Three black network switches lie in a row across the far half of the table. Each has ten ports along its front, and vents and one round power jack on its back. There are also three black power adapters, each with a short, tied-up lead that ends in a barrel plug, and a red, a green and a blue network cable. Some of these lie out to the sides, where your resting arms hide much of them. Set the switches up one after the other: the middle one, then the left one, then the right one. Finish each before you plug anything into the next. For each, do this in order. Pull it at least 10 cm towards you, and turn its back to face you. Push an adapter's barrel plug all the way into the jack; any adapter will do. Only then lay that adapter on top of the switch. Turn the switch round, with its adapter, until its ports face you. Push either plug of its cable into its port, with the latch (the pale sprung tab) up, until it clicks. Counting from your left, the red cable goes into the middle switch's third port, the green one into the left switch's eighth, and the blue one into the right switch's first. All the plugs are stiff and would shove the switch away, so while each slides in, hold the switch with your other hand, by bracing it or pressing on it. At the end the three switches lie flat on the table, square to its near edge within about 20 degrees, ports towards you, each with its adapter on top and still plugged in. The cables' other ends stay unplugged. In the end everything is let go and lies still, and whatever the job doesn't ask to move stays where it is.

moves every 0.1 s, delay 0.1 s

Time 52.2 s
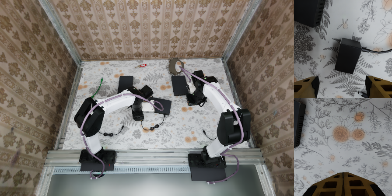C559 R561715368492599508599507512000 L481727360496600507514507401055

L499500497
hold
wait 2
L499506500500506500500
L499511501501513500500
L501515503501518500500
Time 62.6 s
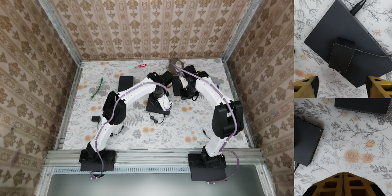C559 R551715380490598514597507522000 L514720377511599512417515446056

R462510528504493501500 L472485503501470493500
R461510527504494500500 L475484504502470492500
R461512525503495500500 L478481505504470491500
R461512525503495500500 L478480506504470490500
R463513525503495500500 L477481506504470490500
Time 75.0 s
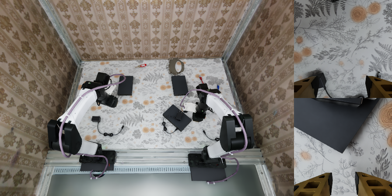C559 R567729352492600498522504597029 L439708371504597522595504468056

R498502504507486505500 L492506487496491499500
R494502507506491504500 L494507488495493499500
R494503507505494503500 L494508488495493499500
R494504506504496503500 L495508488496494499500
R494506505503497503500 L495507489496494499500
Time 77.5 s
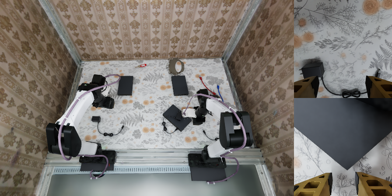C559 R566739351486599499504502600029 L435710367503598519599500483056

R493494509508502501500
R490490502506505501500
R487490494504509502500
R482492487502513502500
R479493483501517503500
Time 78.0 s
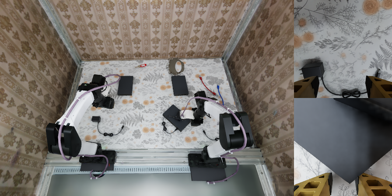C559 R563741350486599502506499600029 L435710367503598519599500483056

R475494480500521503500
R473494481500524503500
R473494485501526502500
R473494489503528501500
R472494492504530501500
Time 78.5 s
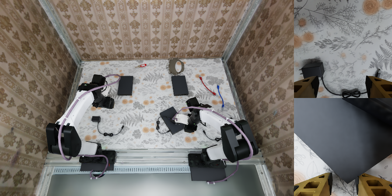C559 R553740340484599502525502597029 L435710367503598519599500483056

R472493495504531501500
R467491503505531502500
R463489510506532503500
R462491511506532503500
R461493512505532503500
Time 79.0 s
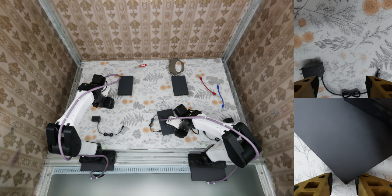C559 R540740334485599504550504587029 L435710367503598519599500483056

R459492514506532503500
R458491515507532504500
R456489518507532504500
R456488519507532505500
R458489519507532503500
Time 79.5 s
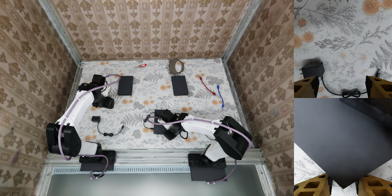C559 R526741332487599506573506568029 L435710367503598519599500483056

R461489518507531502500
R463490519506531501500
R465490519506531501500
R466490521506530500500
R468491521506530500500
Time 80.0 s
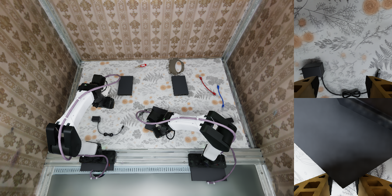C559 R512741334488599510590507543029 L435710367503598519599500483056

R470491523505529499500
R472491524505529499500
R474492525505528499500
R475492526505528498500
R478492529505528498500
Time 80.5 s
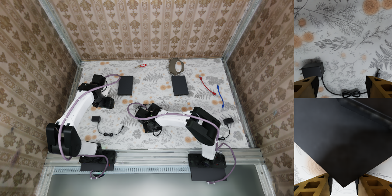C559 R498741340490599512599508514029 L435710367503598519599500483056

R481492531505528498500
R485492533505528498500
R488492535505528497500
R489493537505528497500
R492493539505528497500
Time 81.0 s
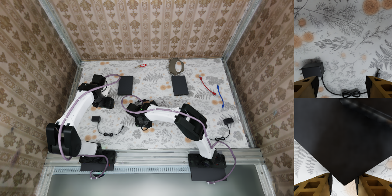C559 R487740348492599513599510486029 L435710367503598519599500483056

R495493540505528497500
R497494540505528497500
R499494540505528497500
R501495540505528496500
R505495540504527496500
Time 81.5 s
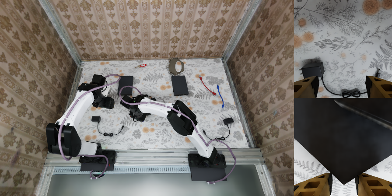C559 R480739360493599515590513459029 L435710367503598519599500483056

R507495539504526495500
R511495536504523495500
R512496532504522495500
R514497525504517494500
R515497520504514493500
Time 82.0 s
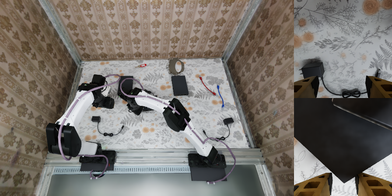C559 R476739371494598516577515438029 L435710367503598519599500483056

R515496515504510493500
R515495512505508493500
R514486511505506495500
R513477510506505496500
R514471507504504494500
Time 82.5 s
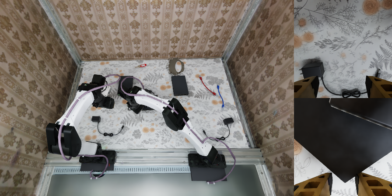C559 R476739373495599516574514434029 L435710367503598519599500483056

R514466504502502493500
R513470504502502494500
R515484503502503493500
R518497501501503492500
R515498503502503493500
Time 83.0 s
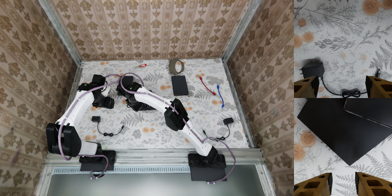C559 R476730373495599516574515434029 L435710367503598519599500483056

R513498504502502494500
R513497504502502494500
R511497505503502494500
R508497506503502496500
R504498505502502498500
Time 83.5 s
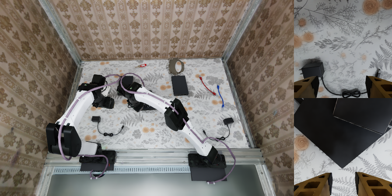C559 R479730373500599516574511434029 L435710367503598519599500483056

R502501503
R501501502
R499502500
hold
hold
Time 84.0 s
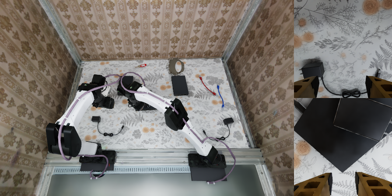C559 R480730374502598518573511433029 L435710367503598519599500483056

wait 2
R512496506502497500500 L506501505499500499495
R525492513504494499500 L512502510499500497495
R536487520506492498500 L518504514498500496500
R525473523509492502500 L517503515498500496500
R519462527513490505500 L520501518500500495495
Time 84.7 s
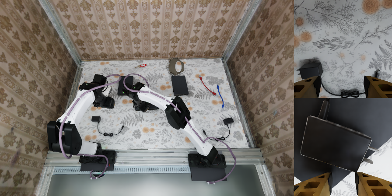C559 R490735375509599514574502433029 L436711367503599516599499483051

R520462526513488505500 L522499521501499494495
R528467526513487503500 L525500524501499493500
R521472523511489503500 L522500522501499494500
R523474526512489502500 L522500522501499494495
R523475526513487502500 L523500522501499493495
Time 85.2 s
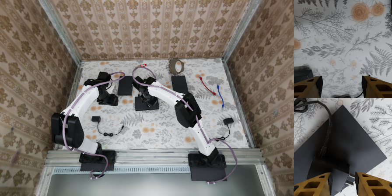C559 R502728383508597521580507440029 L441712371507599514599495484046

R529475526513486502500 L526501525501499492500
R522474524512488503500 L522501521501499493500
R522474527513488503500 L523501521500499494495
R522476527514487502500 L524501522500499493495
R528479527514486501500 L527502524500500493500
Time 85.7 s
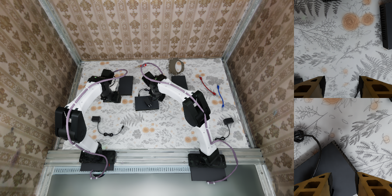C559 R514727389508596527585508448029 L447713376512598512598490485039

R522478525513488502500 L522502520500500494500
R523477528515488502500 L523502520500500493495
R523477528515486501500 L525502521500499493495
R528478529516485501500 L528503523500499492500
R521477527515488501500 L524503520500500493500
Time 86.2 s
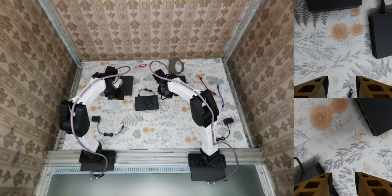C559 R528727395507594532590507458029 L453715381517598511598484486033

R521476528515487502500 L524503520500500493495
R520476529515486502500 L525503521500500493495
R526477530516485502500 L528504523500500493500
R519477526515487503500 L525504519500500494500
R518476527515486503500 L525504518499500493495
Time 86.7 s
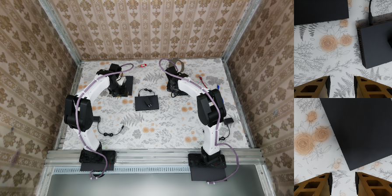C559 R543728403508592539594506466029 L459716386522597509597479486029

R517474528516484503500 L525504519499499493495
R521474530516483503500 L528505521499499492500
R517474526515486503500 L524505517499500494500
R517473528516486502500 L525506516498500493495
R516474529517484502500 L526506517498500493495
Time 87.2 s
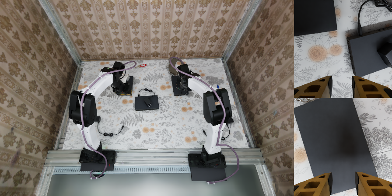C559 R556728410506590544597505475029 L464717391527596508596474488023

R522475531517483502500 L528507519498500492500
R517476527516485502500 L524507515498500494500
R518479528516485501500 L525507515498500494495
R516483528516483500500 L526507516498500493495
R521487531516482500500 L529508518498500492500
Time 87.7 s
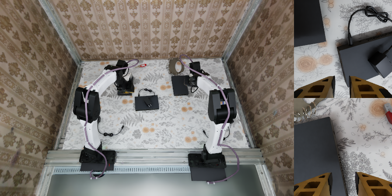C559 R569726417503586551599506485029 L470719395532595506594469489016

R516490526514485500500 L524508514497500493500
R518496527514485500500 L525508514497500493495
R517497530514484499500 L526507515498500493495
R521498534516482499500 L529508516497501493500
R516493531515485499500 L525509511497501494500
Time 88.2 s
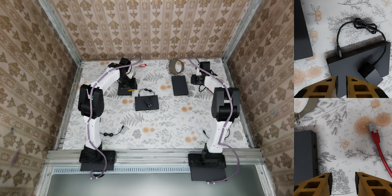C559 R581729422499583556600504495029 L476720401537593505593463490010

R516488533517485499500 L524510511496501494500
R512483535518485499500 L523510509496500494500
R512483536518485499500 L523509511496500494500
R513485533517486499500 L522510508496500495500
R509485528516487499500 L520509506496501495500
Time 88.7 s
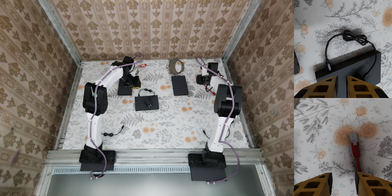C559 R591734428495581559600503504029 L482722405542591504591459491010

R502486525515488500500 L519512503495501495490
R496487523514489500500 L518514502494501496490
R494487522514491500500 L517515501493501496500
R495487521513492500500 L517515500493501497500
R496487520513492500500 L516514498493501497500
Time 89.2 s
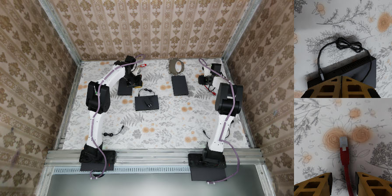C559 R594737430493579561600502509029 L485724408545589502589455492000

R496489519513493500500 L516514497493501497500
R497489519513493500500 L515515497493501497500
R496486519513493500500 L513513497494501497500
R495485517512493500500 L511512496495500498500
R495484516511494501500 L510509496495500498500
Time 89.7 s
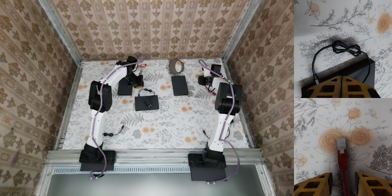C559 R595740431492578562599502510029 L487726408546589499588454493000

R495483515511494501500 L510509496496501498500
R494483515511494501500 L510509497496501498500
R494483515511494501500 L509509497496501498500
R495484514510494500500 L508508497496501499500
R497487512509496500500 L505505497
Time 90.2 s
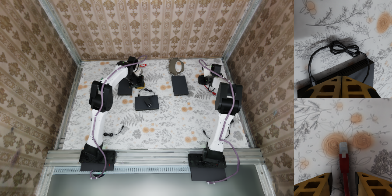C559 R594738433490576564599502513029 L489728408547588497588453494000

R499490509506498500500 L502501499
R500493505504499500500
R500497502
hold
hold
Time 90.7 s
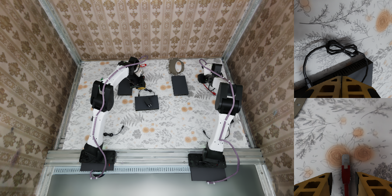C559 R594736436487572569599501516029 L490728408548588495588452494000

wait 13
R501505502 L499508497499500501500
R501510505499499499500 L499515494497500502500
R501513506 L498521492495500502500
R502514506 L497525490494500503500
R501511507 L497524490494500503500
R502504508 L498518491495500502500
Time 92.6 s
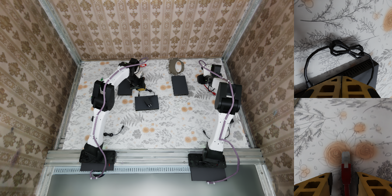C559 R593739435487573567599502517029 L490732407546588492588453496000

R502502509 L498515492496499502500
R502501509503499499500 L498514491496499502500
R502502509503499499500 L498515490496500502500
R502503509503499499500 L498517491496500502500
R502503509503499499500 L499518491496500502500
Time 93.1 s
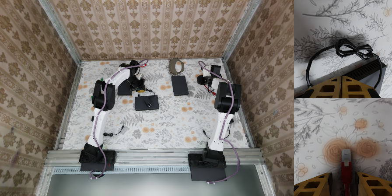C559 R593741435487574566599502517029 L489735405545589490589454498000

R502502509503499499500 L499516491496500502500
R502501509503499499500 L499513492497500502500
R502499509503499499500 L500509494
R502499509503499499500 L500508494
R501499507 L500508494
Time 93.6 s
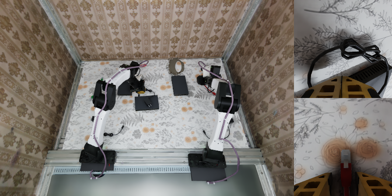C559 R594742436487573567599502517029 L489737405545589488589455499000

R501499504 L500508494
R500499502 L500507495
L500505498
L500502501
L500501502
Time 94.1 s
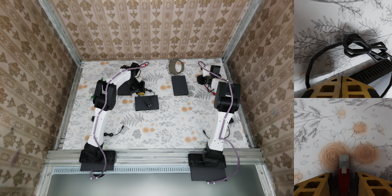C559 R594742437487572568598501518029 L489739403544589486590456500000

hold
hold
hold
hold
R500500500500500501471
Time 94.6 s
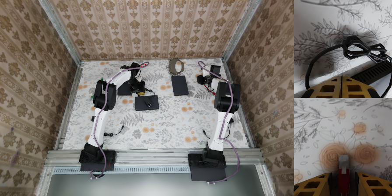C559 R594742437487572568598501518029 L489739403544589487590456500000

R500500500500500501471
R500500500500500500489
R500500500500500500490
R499500500500500500490
hold
R500485502502500500490 L500499500
R500470503503500500490 L500497500
R500456504505500499490 L500496500
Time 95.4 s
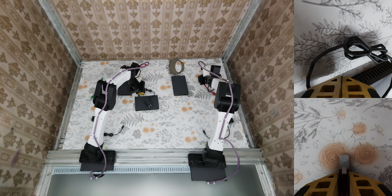C559 R594741437487572568598501518011 L489739403544589487590456500000

R500458502504500499490 L500496500
R491455490503501500490 L500495500501500499500
R482451481 L500494500
R482457479 L500494500
R477465472 L501493501
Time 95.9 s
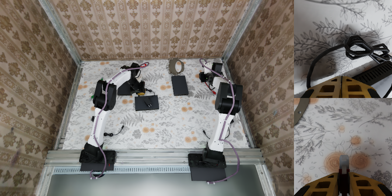C559 R594731437488568572598499518011 L489740403543589486590456500000

R470476467 L501492501
R467483462497501500490 L501492501
R467480464 L501493500
R470476465501503499490 L501493500
R473476466502504499490 L501492500
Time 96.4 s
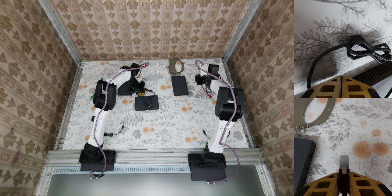C559 R582726426484570570598502521011 L489740402543589486590456500000

R472478466503505499490 L501492500
R472481467503505499490 L501493500501501499500
R473483467503505499490 L501493500
R473485467503505500490 L501493500
R474485466503506500490 L501493499
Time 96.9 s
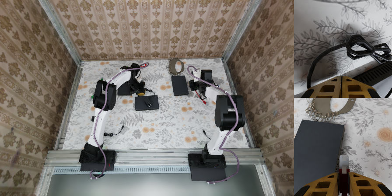C559 R569723413483571569598502522011 L489740402543589486590456500000

R474486467504506500490 L501494499
R474487467504506499490 L501494499
R474488466504506499490 L501495498
R476489467503506499490 L501498498
R477489466503506500490 L500500497
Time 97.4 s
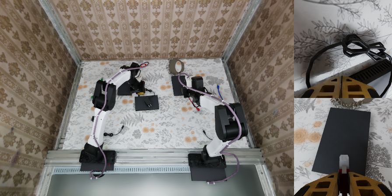C559 R556722400482571568597503523011 L489739403544589488590456499000

R478490466503507500490 L500502497
R479492465503507500490 L500502497498501500500
R479495465503507500490 L500501497
R480497465502508500490 L500501497
R482498466502508500490
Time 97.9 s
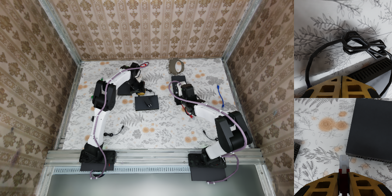C559 R542722388480570568597503524011 L489739402544589487590456499000

R483501466502508500490 L501501499
R485506465501509499490 L501502499
R486509466501509499490 L500502499
R486512468501509498490 L500502499
R487515470500510498490 L500502499
